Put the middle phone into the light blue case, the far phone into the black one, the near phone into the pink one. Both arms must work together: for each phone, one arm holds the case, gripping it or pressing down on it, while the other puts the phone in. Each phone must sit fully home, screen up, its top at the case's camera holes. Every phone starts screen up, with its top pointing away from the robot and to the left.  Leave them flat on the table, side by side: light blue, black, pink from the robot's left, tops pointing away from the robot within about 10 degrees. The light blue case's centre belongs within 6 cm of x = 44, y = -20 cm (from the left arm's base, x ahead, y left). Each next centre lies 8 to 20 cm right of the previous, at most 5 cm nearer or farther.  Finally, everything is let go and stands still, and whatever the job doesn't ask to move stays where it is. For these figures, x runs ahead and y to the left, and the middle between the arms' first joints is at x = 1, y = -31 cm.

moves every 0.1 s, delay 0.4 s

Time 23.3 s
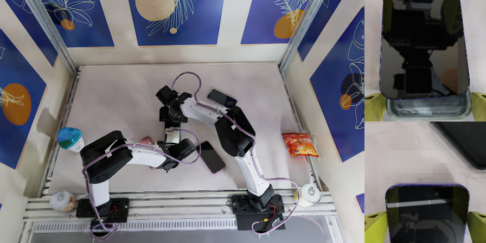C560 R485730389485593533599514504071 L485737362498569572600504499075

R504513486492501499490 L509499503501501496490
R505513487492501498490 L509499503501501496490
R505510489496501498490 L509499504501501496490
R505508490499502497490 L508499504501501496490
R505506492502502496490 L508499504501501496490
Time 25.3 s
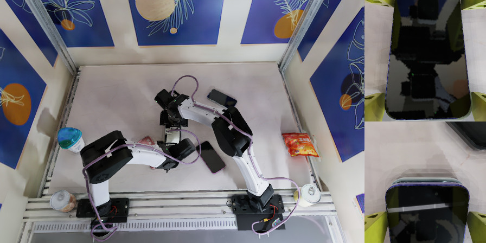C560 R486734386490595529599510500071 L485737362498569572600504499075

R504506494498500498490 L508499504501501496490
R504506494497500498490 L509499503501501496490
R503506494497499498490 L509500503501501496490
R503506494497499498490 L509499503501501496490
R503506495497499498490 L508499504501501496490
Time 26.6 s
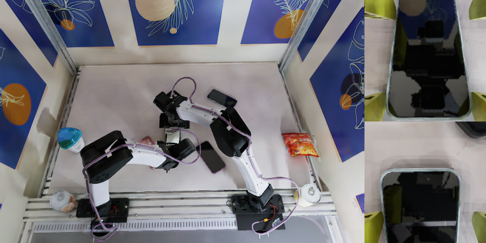C560 R487736383495596527600506500079 L485737362498569572600504499075

R496481515502500504460 L509498503501501496490
R499493512502500503479 L509498503501502496490
R497497514503500504500 L509498503501502496490
R495500516503500504500 L509498503501501496490
R494502517504500505500 L509498503501502496490
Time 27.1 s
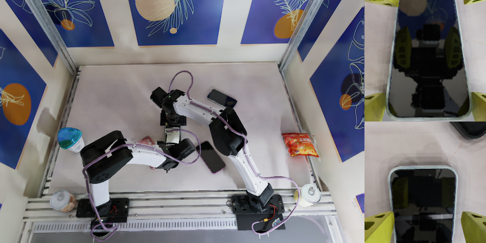C560 R487731382500598521600500499040 L485737362498569572600504499075

R493505517503500505500 L509498503501502496490
R493505518504500505500 L509498503501501496490
R492504519504500505500 L509498503501502496490
R492507519504500505500 L509498503501502496490
R492501519504500506500 L508498504501501496490
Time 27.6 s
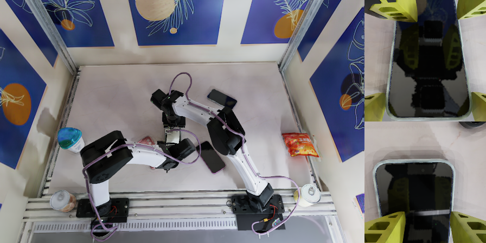C560 R488735381504598517600496500039 L485737362498569572600504499075

R492495519505500506500 L509498503501502496490
R491490519506500507500 L509498503501502496490
R491486519506500508500 L509498502501502496490
R492482519507500508500 L509498503501502496490
R492480519507500508500 L509498503501502496490
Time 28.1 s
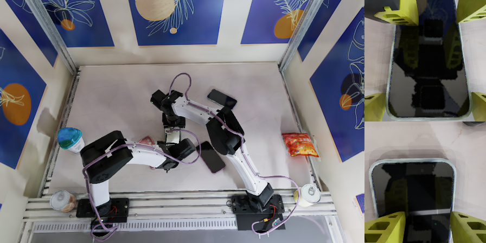C560 R488735381504599517600496500039 L485737362498569572600504499075

R491477519507500509500 L509498503501502496490
R492474519508500509500 L509498503501502496490
R492471519508500509500 L509498503501502496490
R491469519508500510500 L509498502501502496490
R492469519508500510500 L509498503501502496490
R492469519508500510500 L509498502501502496490
R492469519508500510500 L509498503501502496490
R491469519508500510500 L509498502501502496490
R491469519508500510500 L509498503501502496490
R491470518508500509500 L509498503501502496490
R492473517508500508500 L509498503501502496490
R492482514507500506500 L509498503501502496490
R493492510504500504500 L509498503501502496490
R495499505 L509498503501502496490
R497502502 L509498503501502496490
R499504501 L509498503501502496490
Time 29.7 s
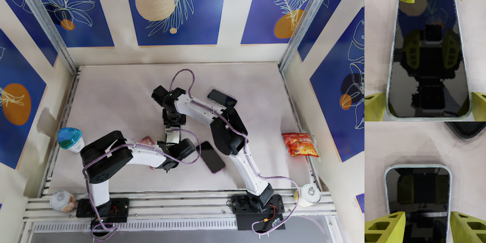C560 R487728384498598521600503500039 L485737362498569572600504499075

R500505500 L509498502501502496490
R500506499 L509498502501502496490
R501506499 L509498502501502496490
R501506499 L509498503501502496490
R501506499 L509498503501502496490
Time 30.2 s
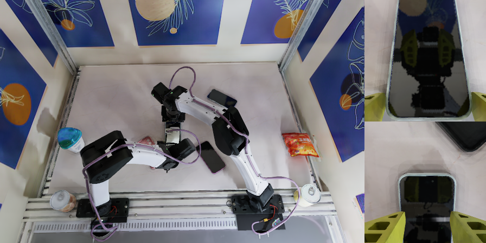C560 R486726386495597524600505500039 L485737362498569572600504499075

R501506499 L509498503501502496490
R501506499 L509498502501502496490
R501506499 L509498502501502496490
R501506499 L509498503501502496490
R501505499 L509498503501502496490
R501505499 L509498503501502496490
R500503499 L509498502501502496490
L509498502501502496490
L509498502501502496490
L509498503501502496490
L509498503501502496490
R512491497500497500517 L509496503501502496490
R524482494501494499517 L509494503501502495490
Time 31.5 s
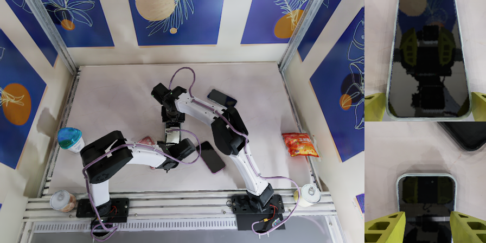C560 R486728385496597523600504500039 L485737362498569572600504499075

R535473491501491499509 L509491503502502495490
R529467493502492501500 L509491503502502495490
R526456495504490503517 L509484503503502493490
R527457492504488502517 L510477503504502492490
R534461487502487500509 L510471503505502491490
R540461485501486500515 L509457503508502488490
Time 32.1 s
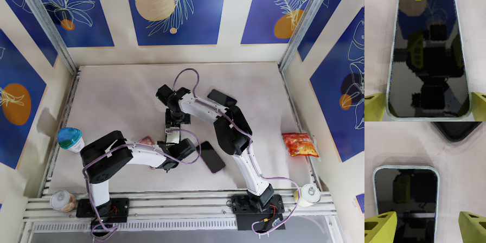C560 R494727384498598520600501504056 L485737362498569572600504499075

R545460482501485499515 L508444504510501486490
R543470473500484499514 L500438511512499486490
R538480465500483498506 L493440517512499487490
R528496459499483498500 L480456523510499491490
R520505460499484498500 L469469530508498494490
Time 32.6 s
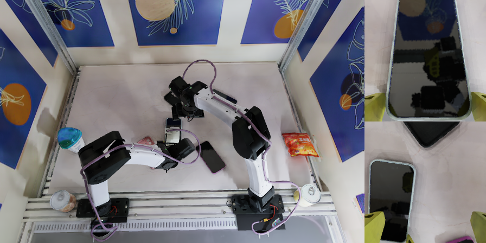C560 R505714383493597524599503516086 L486733361502569572600500497075

R513508465500486500500 L467475534508498495490
R509509469502487502500 L471475535508500495490
R506509469504487503500 L476473535509502494490
R503507470504488503500 L480471535510502493490
R502510468504487503500 L486479531510502494490
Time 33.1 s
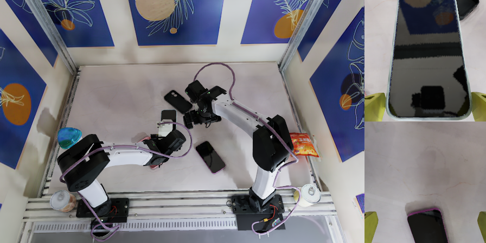C560 R518715370494598518595500532091 L476726368502567575600497499075

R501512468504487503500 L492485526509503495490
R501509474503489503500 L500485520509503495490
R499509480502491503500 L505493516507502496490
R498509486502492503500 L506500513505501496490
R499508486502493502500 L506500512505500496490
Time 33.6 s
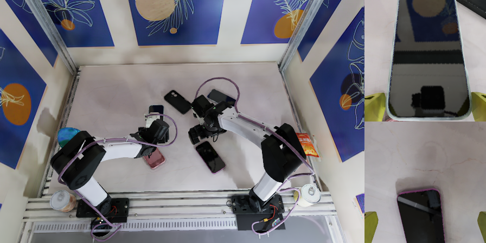C560 R523723358493598517590499543091 L464728376500568573600500500075

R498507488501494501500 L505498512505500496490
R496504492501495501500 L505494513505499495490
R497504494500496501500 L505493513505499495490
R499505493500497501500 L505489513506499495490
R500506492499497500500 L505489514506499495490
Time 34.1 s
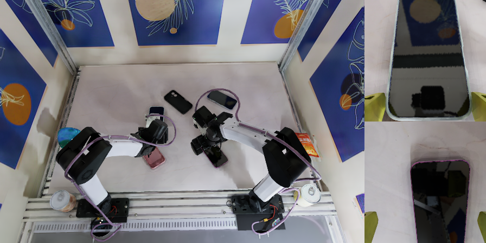C560 R524729353493599515587499549091 L464734377500570571600503497075

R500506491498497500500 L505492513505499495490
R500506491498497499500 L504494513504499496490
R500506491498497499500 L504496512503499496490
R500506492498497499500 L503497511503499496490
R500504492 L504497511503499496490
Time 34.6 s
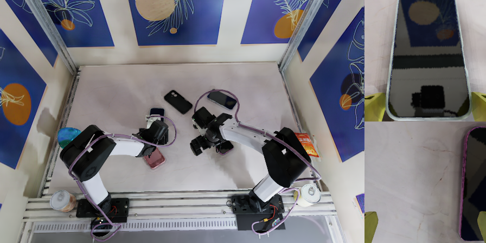C560 R523729353492598516587499549091 L464736377500571571600503496075

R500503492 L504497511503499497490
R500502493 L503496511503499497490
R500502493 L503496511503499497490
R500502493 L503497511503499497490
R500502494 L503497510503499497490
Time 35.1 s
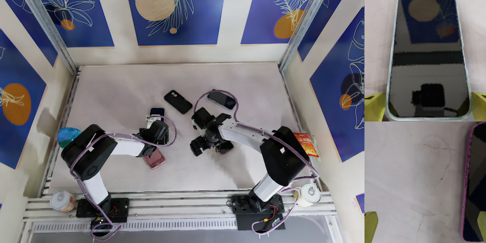C560 R523730353493599515587499549091 L464737377500571571600503497075

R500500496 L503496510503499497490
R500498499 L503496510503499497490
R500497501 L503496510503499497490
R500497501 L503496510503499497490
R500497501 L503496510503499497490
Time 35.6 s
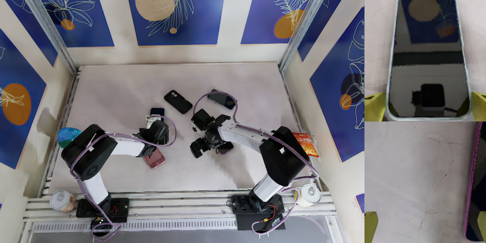C560 R523731351493599513586499552091 L465737377500571571600503497075

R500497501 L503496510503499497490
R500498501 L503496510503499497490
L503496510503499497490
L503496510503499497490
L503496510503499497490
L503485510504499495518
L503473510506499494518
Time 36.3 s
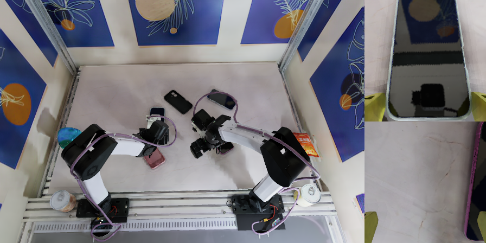C560 R523731351492599514585499552091 L465737377500571571600503497075

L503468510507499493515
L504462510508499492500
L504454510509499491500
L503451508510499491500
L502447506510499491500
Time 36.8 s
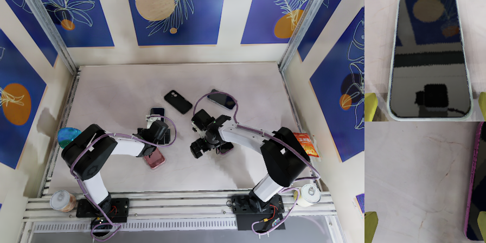C560 R523731351492599514585499552091 L464736378500570571600503497092

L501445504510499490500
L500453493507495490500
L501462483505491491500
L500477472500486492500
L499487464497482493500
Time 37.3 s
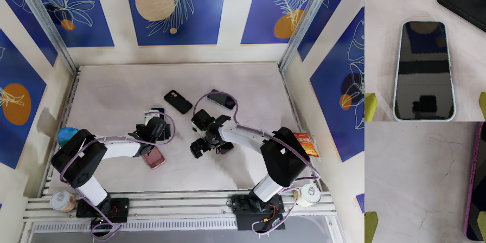C560 R523731351492599514585499552091 L466724379505564577600496497092

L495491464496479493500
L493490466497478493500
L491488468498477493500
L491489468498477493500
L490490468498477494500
